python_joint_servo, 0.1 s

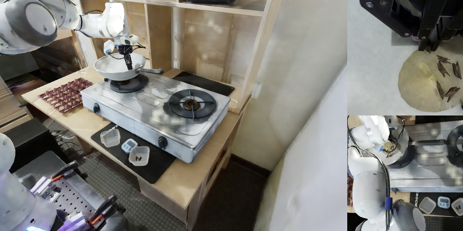R joints 36 51 -21 -65 14 115 55, 718 284 151, 4 -5 -100, -63 -78 1, 12. Camera 101 -466 624, 61 44 -65, 58 -81 -1
arm.servo_j([0.620, 0.893, -0.360, -1.133, 0.236, 2.013, 0.956])
arm.gripper.move(0.012)

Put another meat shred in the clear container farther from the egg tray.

arm.servo_j([0.616, 0.897, -0.359, -1.125, 0.238, 2.006, 0.957])
